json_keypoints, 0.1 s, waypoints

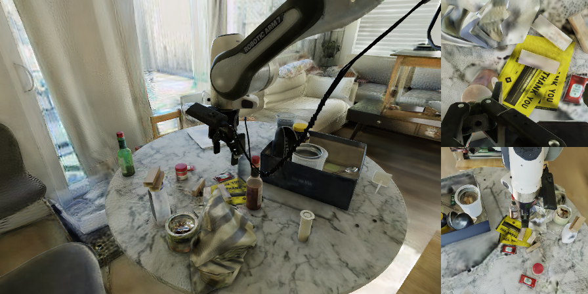R 624 116 148, -1 4 -100, 100 -5 -1, 88. Camera 111 525 526, 71 -54 -46, -62 -79 -2
{"arm": {"points": [625.1, 110.2, 268.3, 570.3, 118.2, 149.0, 678.3, 112.9, 148.0]}}

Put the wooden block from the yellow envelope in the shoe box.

{"arm": {"points": [633.1, 110.3, 246.6, 578.8, 118.2, 127.0, 686.8, 111.5, 126.5]}}
